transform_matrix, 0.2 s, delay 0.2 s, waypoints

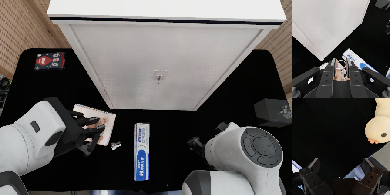R 395 -209 165, -1 0 -100, -63 -78 1, 85. L 443 133 333, 43 -40 -81, -69 -72 -1, 20. Camera 351 -9 800, 37 2 -93, 8 -100 1
right matrix: 0.776 -0.631 -0.009 0.395 -0.631 -0.776 -0.002 -0.209 -0.006 0.007 -1.000 0.165; gripper: 0.085
left matrix: 0.578 -0.693 0.430 0.443 -0.564 -0.721 -0.404 0.133 0.590 -0.009 -0.807 0.333; gripper: 0.020

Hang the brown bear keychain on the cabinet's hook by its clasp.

right matrix: 0.660 -0.751 0.005 0.392 -0.751 -0.660 -0.001 -0.266 0.005 -0.003 -1.000 0.164
left matrix: 0.654 -0.453 0.605 0.455 -0.330 -0.891 -0.310 0.087 0.680 0.003 -0.733 0.367; gripper: 0.000
